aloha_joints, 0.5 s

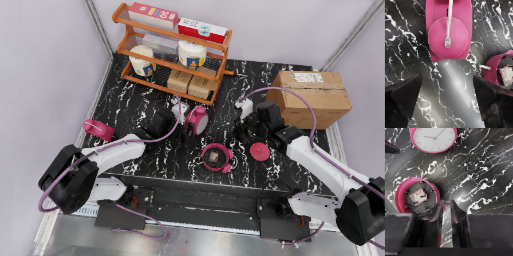R joints 29 72 44 -17 -19 -6, 259 -100 134, 43 61 -66, 73 -67 -15, 9. L joints -34 75 31 5 5 -10, 270 98 87, 60 -52 -61, -52 -83 19, 85. Camera -114 46 882, 45 2 -89, 7 -100 1
[-0.597, 1.305, 0.548, 0.090, 0.093, -0.175, 0.95, 0.508, 1.254, 0.773, -0.299, -0.335, -0.106, 0.11]

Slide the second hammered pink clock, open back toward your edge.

[-0.609, 1.313, 0.558, 0.137, 0.073, -0.187, 0.96, 0.547, 1.212, 0.621, 0.318, -0.436, -0.083, 0.00]
